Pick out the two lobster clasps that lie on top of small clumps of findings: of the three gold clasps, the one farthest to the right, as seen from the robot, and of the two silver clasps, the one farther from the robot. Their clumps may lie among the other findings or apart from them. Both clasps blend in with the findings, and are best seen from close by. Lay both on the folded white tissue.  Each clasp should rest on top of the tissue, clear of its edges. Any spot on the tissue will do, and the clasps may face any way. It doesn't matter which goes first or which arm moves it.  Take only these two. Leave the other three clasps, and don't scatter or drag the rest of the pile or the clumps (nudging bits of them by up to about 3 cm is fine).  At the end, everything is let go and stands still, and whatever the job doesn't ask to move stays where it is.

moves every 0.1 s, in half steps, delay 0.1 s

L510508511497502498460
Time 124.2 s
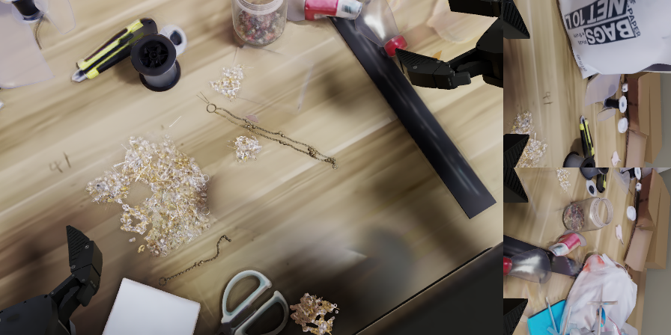C575 R557665343443562554569500572108e615647233 L433664272470558576593499538108e479650150

L521514524492506498460
L534520541477518491460
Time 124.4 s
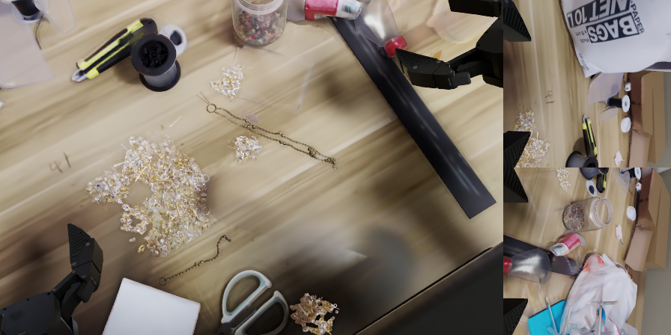C575 R557665343443562554569500572108e615647233 L434666273471560574593499537095e477652153

L538522546463528487460e317508625
L508498540480516498460
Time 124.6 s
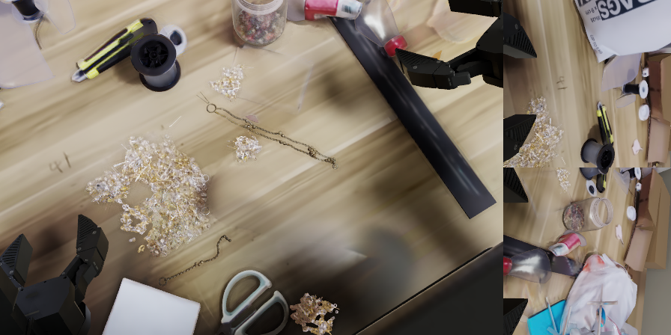C575 R557665343443562554569500572108e615647233 L440670276480568570595498530066e470655162

L513520529461524495460e292440578
L524530538444536492471e250390613
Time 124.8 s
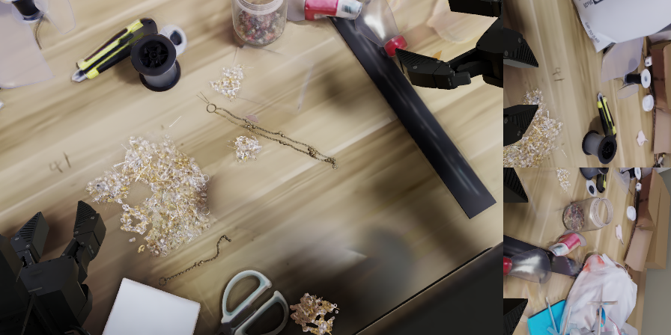C575 R557665343443562554569500572108e615647233 L442670280484571568597498525041e459654169

L528538543427544493484e238346655
L516550535414546499494e272320699
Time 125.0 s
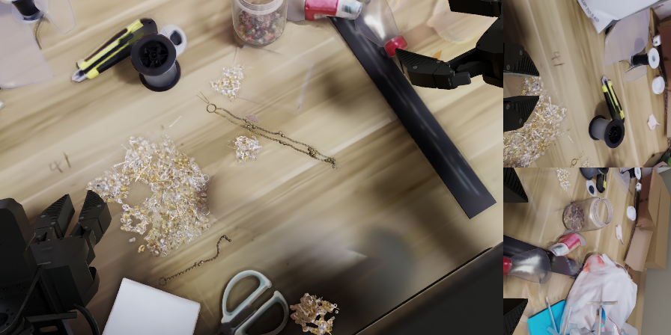C575 R557665343443562554569500572108e615647233 L448671285494577563599497513023e444649176

L497562528405544510500e335312730
L482566529405544518500e409316748
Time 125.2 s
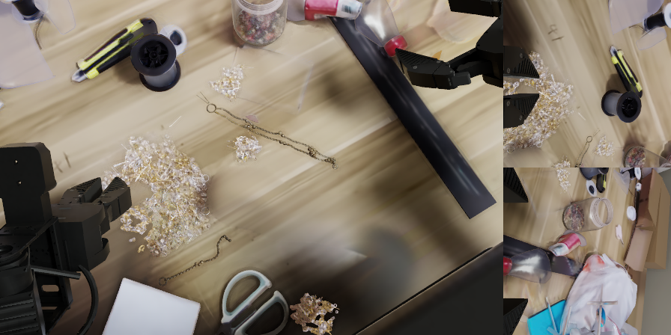C575 R557665343443562554569500572108e615647233 L455674289506588548600495498019e429639191

L481564535416538524500e474336744
L484558546430536528500e517326732
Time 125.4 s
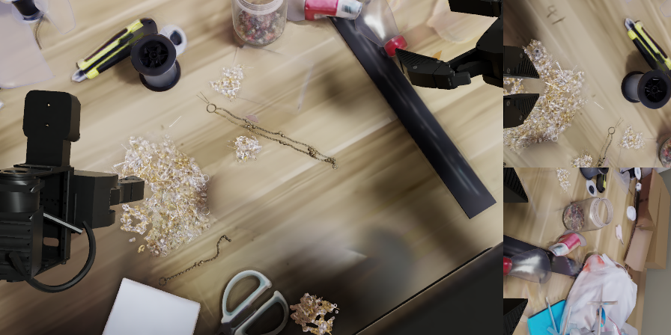C575 R557665343443562554569500572108e615647233 L459680292510596525599494485019e423627210

L485542545458522524500e529376658
L479524534483506520500e527434579
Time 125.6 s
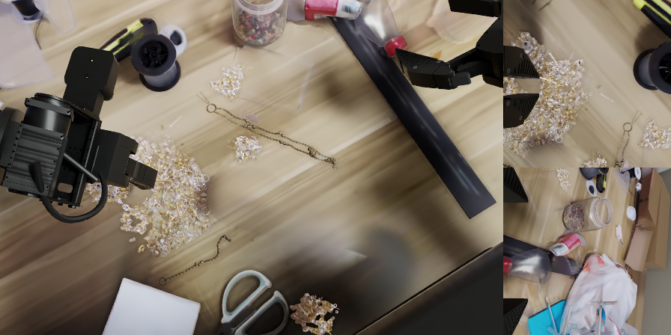C575 R557665343443562554569500572108e615647233 L460686296506600505597495475019e424615228

L487512513497500510500
L500506500
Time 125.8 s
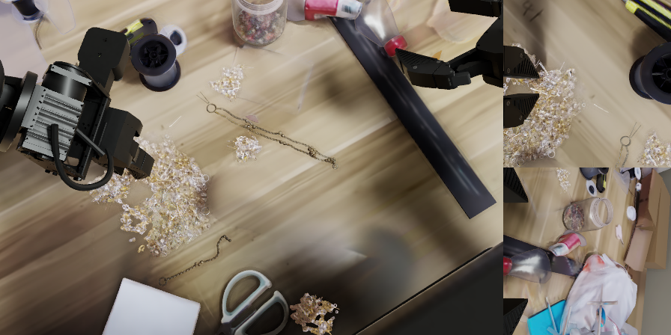C575 R557665343443562554569500572108e615647233 L458688299500600500597500474019e426609235

hold
hold
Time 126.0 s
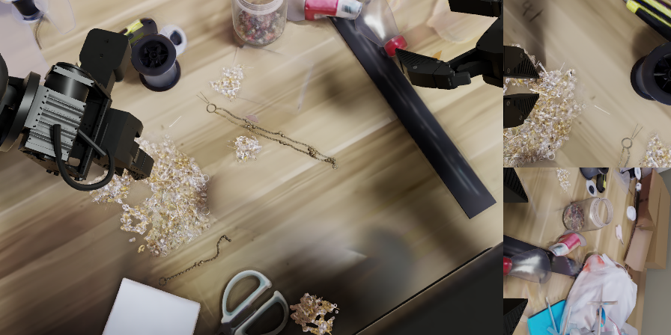C575 R557665343443562554569500572108e615647233 L458688299499600500596501474019e426609235

hold
L501504505
L503508511
L505508508
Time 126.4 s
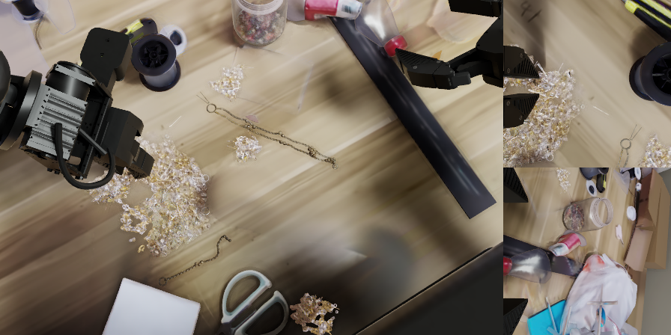C575 R557665343443562554569500572108e615647233 L458689300499600500596501474019e427609236

L503508507e497480505
L502508508e495472509
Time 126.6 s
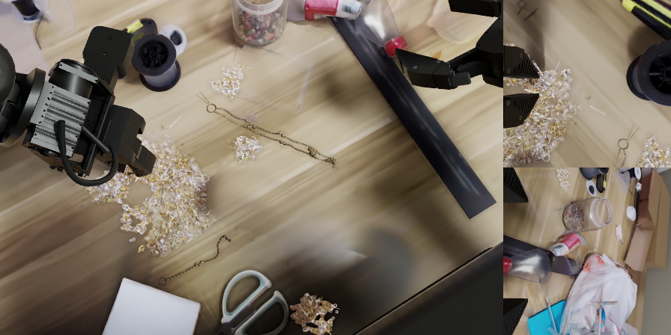C575 R557665343443562554569500572108e615647233 L459690300500600500596500474019e428609237

L493504508
L500500500
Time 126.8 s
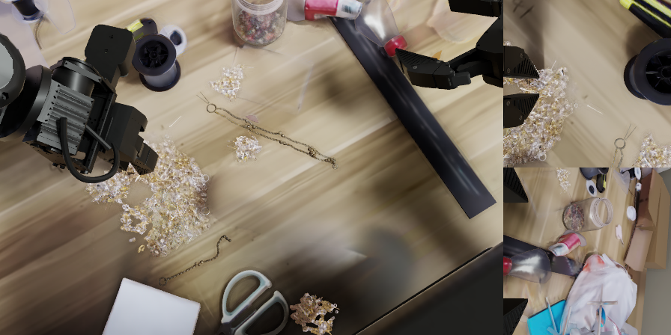C575 R557665343443562554569500572108e615647233 L459691301500600500596500474019e427607238

L500500500
hold
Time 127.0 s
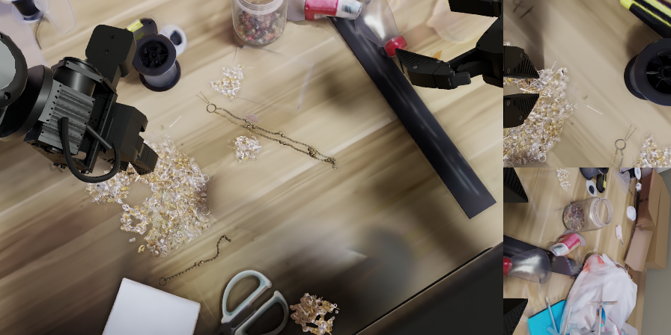C575 R557665343443562554569500572108e615647233 L459691301499600500596501474019e427606238

hold
hold
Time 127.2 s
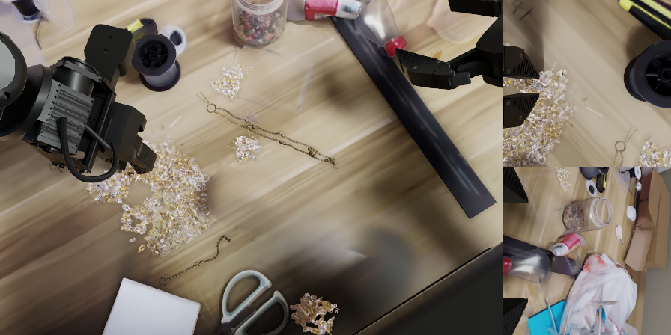C575 R557665343443562554569500572108e615647233 L458691301499600500596501474019e427606238

hold
L502506504
L503510507
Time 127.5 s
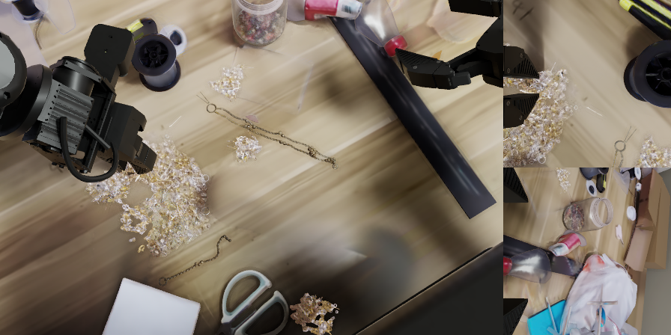C575 R557665343443562554569500572108e615647233 L458691302499600500596501474019e427606238

L504510505
L502510504e495478504
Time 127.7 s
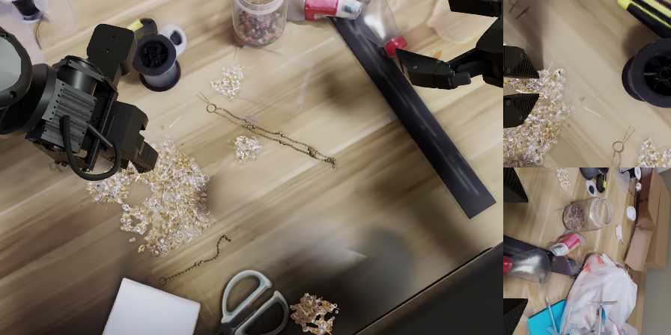C575 R557665343443562554569500572108e615647233 L459692302499600500596501474019e428607239

L503512502e494472506
L490510501
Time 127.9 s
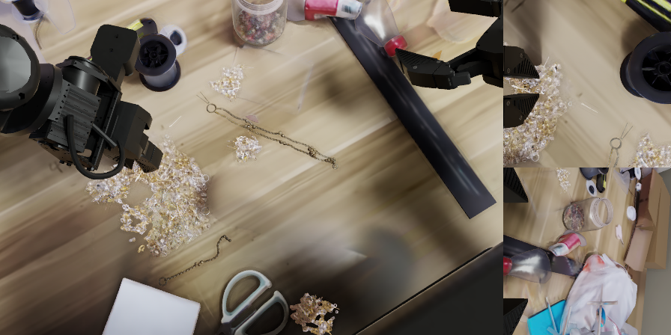C575 R557665343443562554569500572108e615647233 L460693303501600500596499474019e428605239

L494510499
L497506501
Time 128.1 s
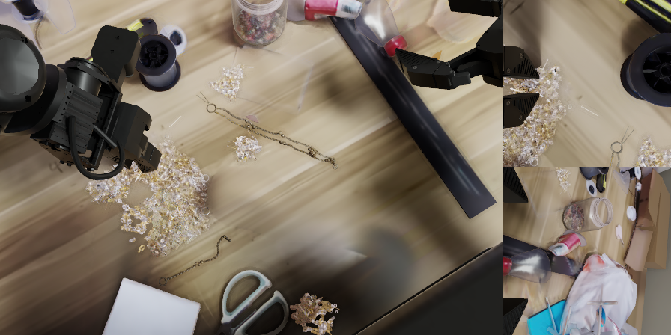C575 R557665343443562554569500572108e615647233 L459694303500600500596500473019e428604239

L498506499e496478502
L500508500e495472504
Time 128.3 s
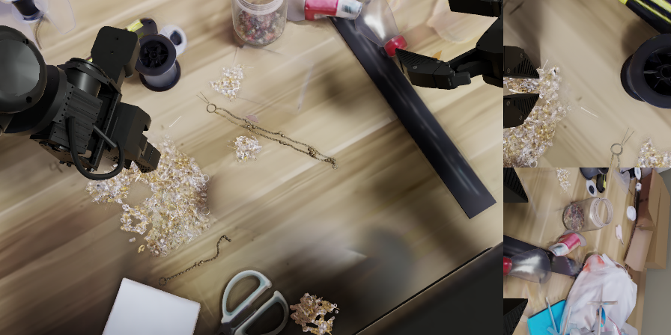C575 R557665343443562554569500572108e615647233 L460695303500600500596500474019e428603240

L491506499
L495506497
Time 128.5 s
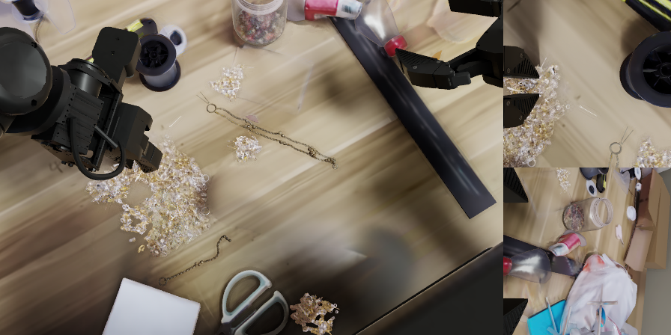C575 R557665343443562554569500572108e615647233 L460695303500600500596500474019e427601240

L500500500
hold
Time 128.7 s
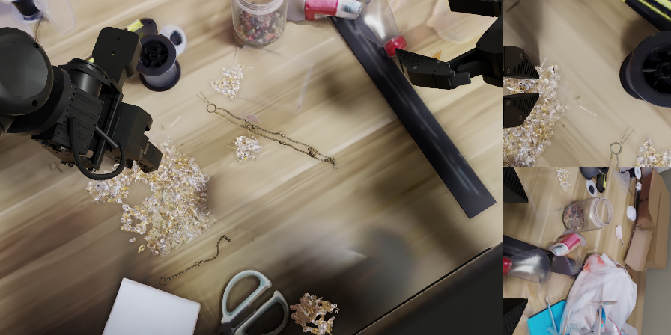C575 R557665343443562554569500572108e615647233 L460695303500600500596500474019e427601240

hold
hold
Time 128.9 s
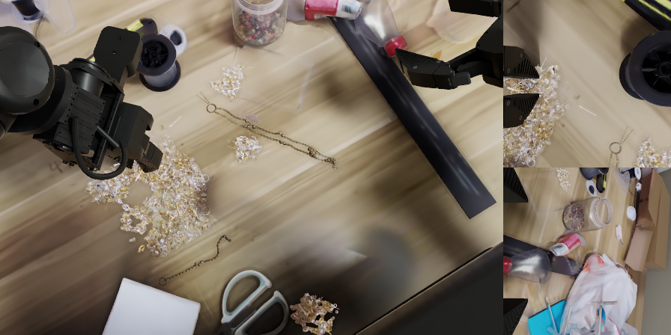C575 R557665343443562554569500572108e615647233 L460695303500600500596500474019e428600240

hold
L498502499501500498494
L498502499501500498494
L498500499500500500490
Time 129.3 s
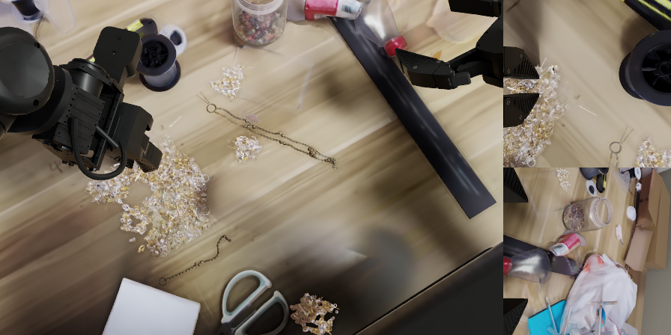C575 R557665343443562554569500572108e615647233 L460695303500600501596500473017e427600240

L501502498500500500491
L501502498500500500493
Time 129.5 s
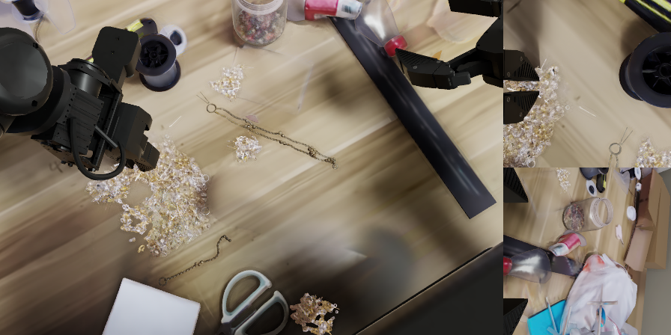C575 R557665343443562554569500572108e615647233 L459695303500600501596500474011e427600240

L501502498498500499495
L501502498498500499495
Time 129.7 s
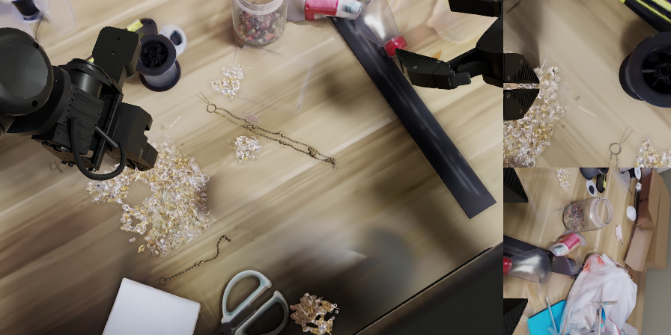C575 R557665343443562554569500572108e615647233 L459695303500600501596500474007e427600240

L501500498500500500495
L501500498500500500495
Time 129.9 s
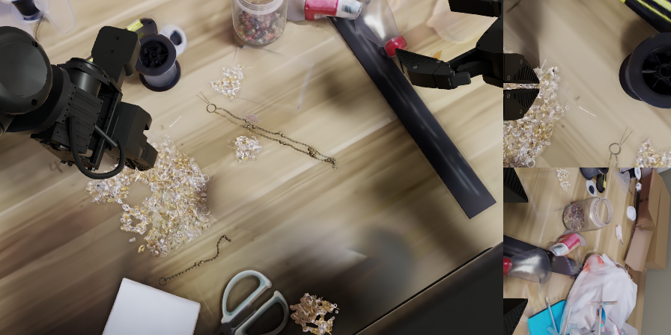C575 R557665343443562554569500572108e615647233 L459695303500600500596500474007e427600240

L501492498500500500504
L500482500
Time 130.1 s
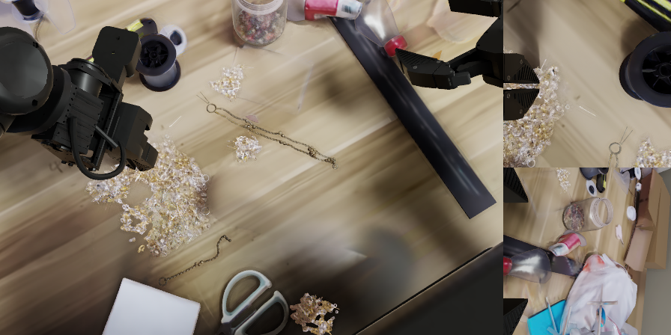C575 R557665343443562554569500572108e615647233 L460695303500600500596500474007e427600240

L496464502
L494452506e492456502
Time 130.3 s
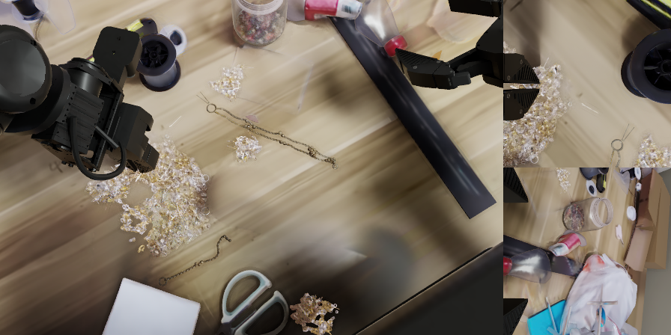C575 R557665343443562554569500572108e615647233 L460693302500600499596499474007e427599240

L496468507e495464501
L491486506
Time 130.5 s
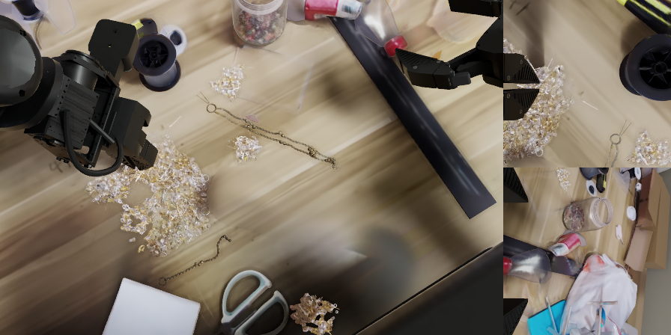C575 R557665343443562554569500572108e615647233 L460689303501600500596499474007e426596240

L497496501
L498496503
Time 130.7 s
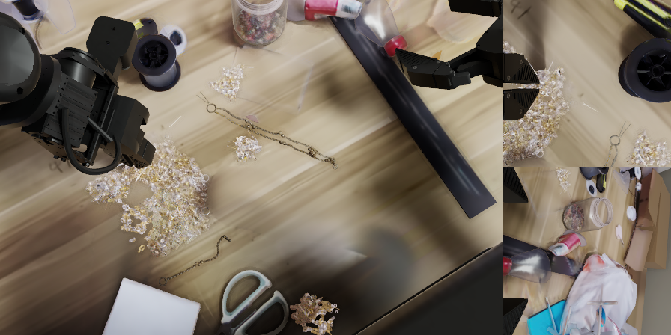C575 R557665343443562554569500572108e615647233 L460689303500600500596500474007e426595240

L498496503
L498496503
L498496503
L501496503
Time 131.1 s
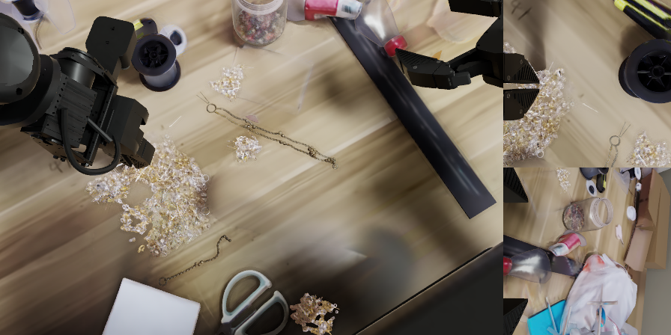C575 R557665343443562554569500572108e615647233 L460689303500600500596500474007e426595240

hold
hold
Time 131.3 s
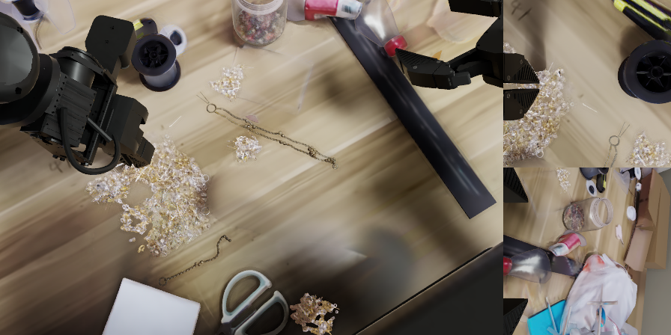C575 R557665343443562554569500572108e615647233 L460688303500600500596500474007e426595240

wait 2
L502490489
L505478477
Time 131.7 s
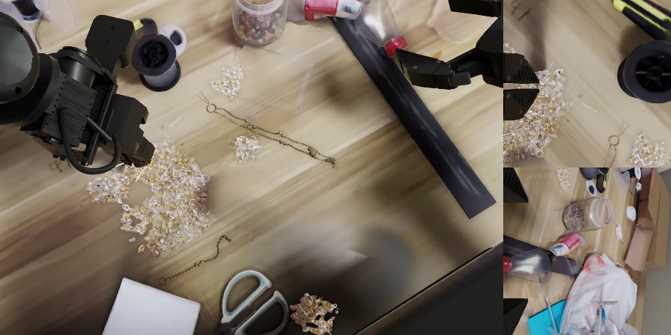C575 R557665343443562554569500572108e615647233 L460688303500600500596500474007e426594240

L507480446500504500500
L514488419500508500500
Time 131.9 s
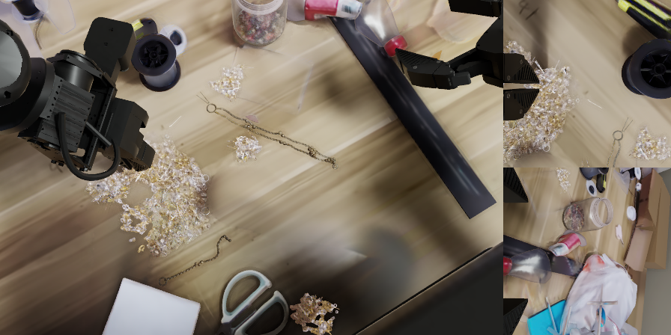C575 R557665343443562554569500572108e615647233 L460685299500600501596500474007e423593237

L519496399498510499500
L525498393498510499500e458494435
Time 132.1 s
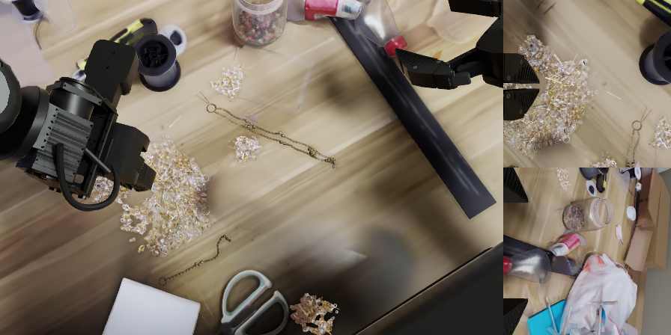C575 R557665343443562554569500572108e615647233 L462684291500600501596500471007e419593231

L524500391500512500500
L522502390500514500500
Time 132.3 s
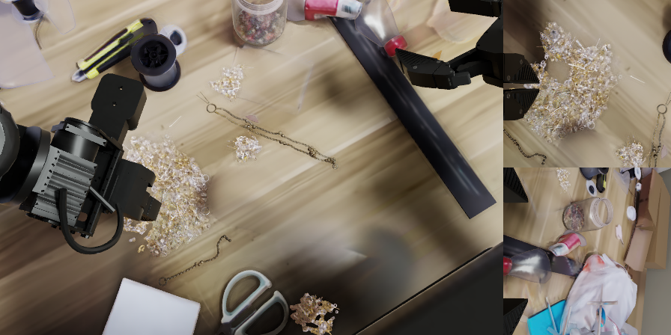C575 R557665343443562554569500572108e615647233 L464684280500600501595500468007e414593224

L523506388498512499500
L526510387498510499500
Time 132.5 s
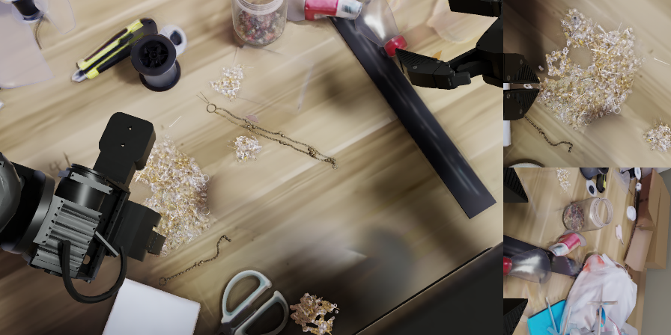C575 R557665343443562554569500572108e615647233 L466684269500600501593501464007e411593217

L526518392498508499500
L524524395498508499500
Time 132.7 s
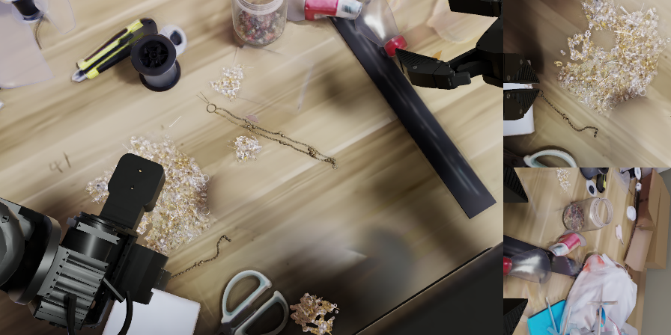C575 R557665343443562554569500572108e615647233 L468685258500600501592501461006e409594210

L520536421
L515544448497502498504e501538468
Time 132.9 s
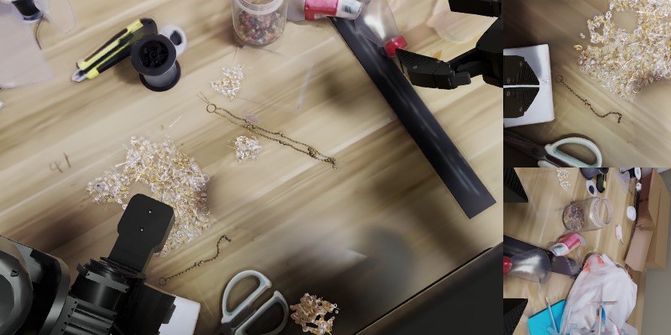C575 R557665343443562554569500572108e615647233 L469688249500600501591501459002e408597204

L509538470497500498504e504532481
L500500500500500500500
